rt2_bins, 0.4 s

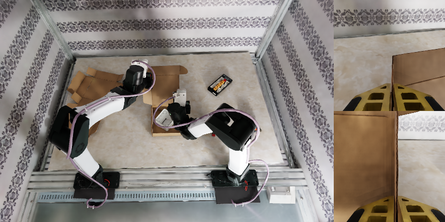R 377 -74 103, 97 -3 -26, -2 -100 3, 1. L 451 77 194, 86 -26 -45, -23 -97 12, 0. Camera -169 -28 936, 49 2 -87, -1 -100 -2

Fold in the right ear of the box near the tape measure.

0 128 128 128 128 128 128 255 128 123 129 146 127 162 255
